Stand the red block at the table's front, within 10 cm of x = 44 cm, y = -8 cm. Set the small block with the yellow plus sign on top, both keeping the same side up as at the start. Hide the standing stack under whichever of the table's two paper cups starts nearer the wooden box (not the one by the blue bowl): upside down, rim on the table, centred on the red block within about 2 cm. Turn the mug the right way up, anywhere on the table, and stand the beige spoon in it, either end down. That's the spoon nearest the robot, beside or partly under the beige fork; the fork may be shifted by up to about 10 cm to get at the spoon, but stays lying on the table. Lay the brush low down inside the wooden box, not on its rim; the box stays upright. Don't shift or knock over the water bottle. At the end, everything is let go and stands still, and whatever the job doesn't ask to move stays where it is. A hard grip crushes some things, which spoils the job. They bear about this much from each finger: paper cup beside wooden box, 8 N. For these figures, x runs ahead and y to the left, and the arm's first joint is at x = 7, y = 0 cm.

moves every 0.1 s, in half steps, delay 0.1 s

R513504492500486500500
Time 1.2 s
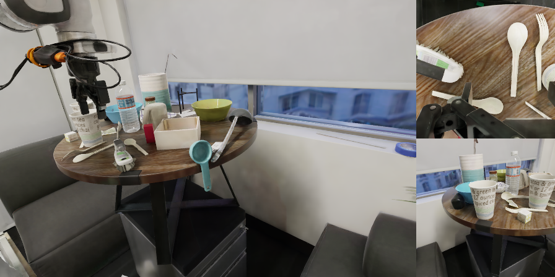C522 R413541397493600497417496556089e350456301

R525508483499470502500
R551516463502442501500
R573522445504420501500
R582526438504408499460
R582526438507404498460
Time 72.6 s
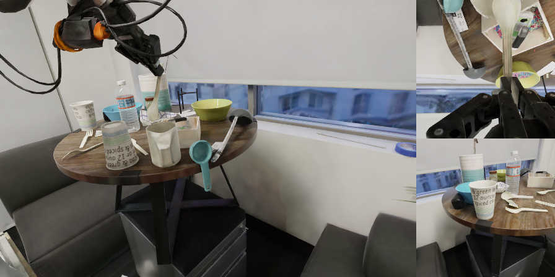C522 R469511385537577553419499558009e339461297

R512502508501494496491
R510502508499494497491
R508502507
R509502505
R509502505
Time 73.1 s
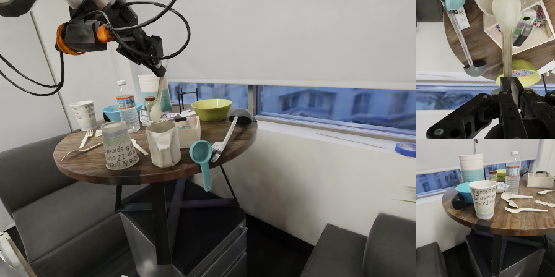C522 R469511385537576554418500557009e340461296

R509500503
R508498503
R506494502
R504494501
hold
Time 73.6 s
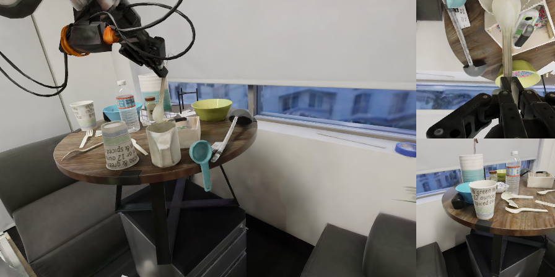C522 R471511386537576554417500556009e341460297

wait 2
R496502499
R496502499
R496502499
R496502499
R496502499
R496502499
R496502499
R491524495
R484546490
R486572491
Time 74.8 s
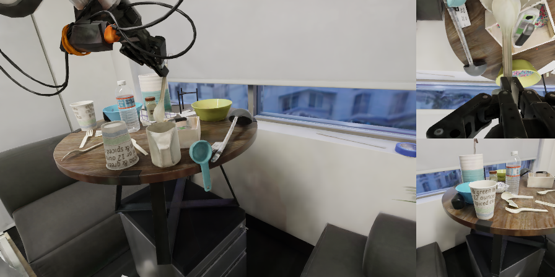C522 R471512386536576554417500556009e341460297

R490586492
R495592496
R498594499
R502582501
R504570499
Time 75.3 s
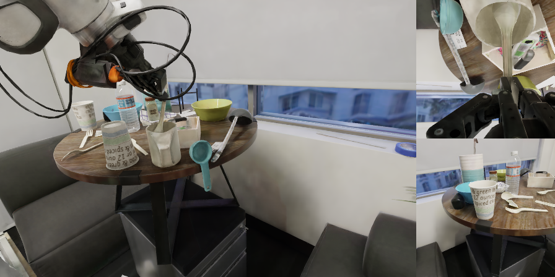C522 R468529385535577554417498555009e343460296

R504550499
R504536499502502494491
R504520499502502494491
R504510499502502494491
R505504498500502494491
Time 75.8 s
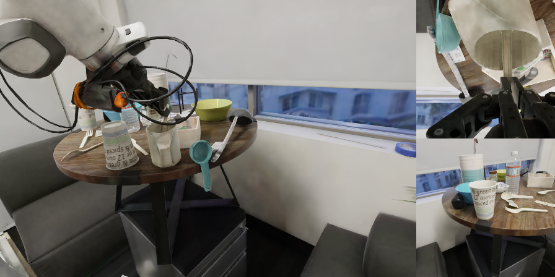C522 R468536385534577554417498556009e347459296

R507502498500502494491
R507500498
R504502499
hold
hold
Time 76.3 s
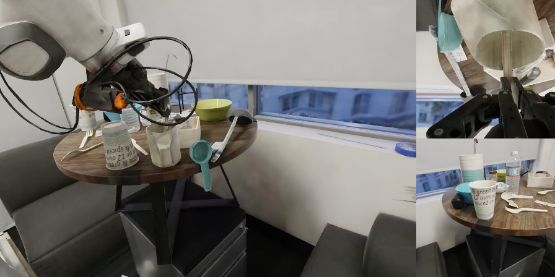C522 R469537385536576554417500556009e347459296

hold
hold
hold
hold
R500498500500498500521
